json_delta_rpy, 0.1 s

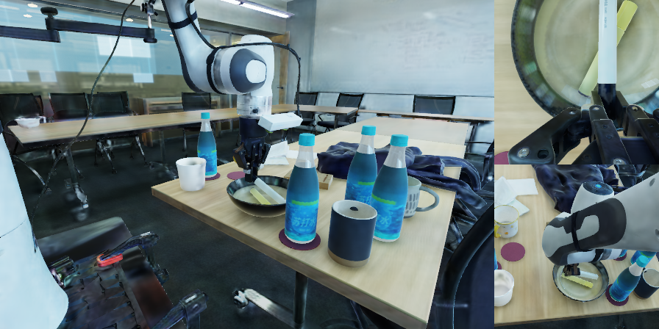R 515 130 82, -2 2 -100, -99 -17 1, 19. Camera 91 -380 325, 60 74 -30, 78 -62 0

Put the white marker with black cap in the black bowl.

{"arm": {"position": {"x": 0.5, "y": 0.5, "z": -0.1}, "grip": 0.00}}
